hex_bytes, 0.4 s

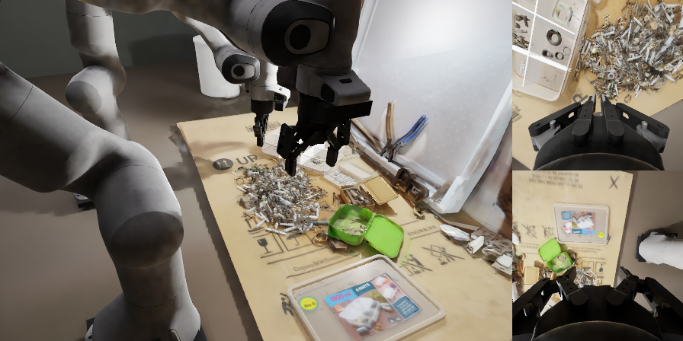R 108 345 570, -3 100 -1, -90 -3 -44, 85. L 16 533 1060, -3 100 -2, -25 -3 -97, 11. Camera 647, 0 53 85, 100 0 0

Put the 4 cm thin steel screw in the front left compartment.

800800800800800800000757A2E8558077F76A8DE7
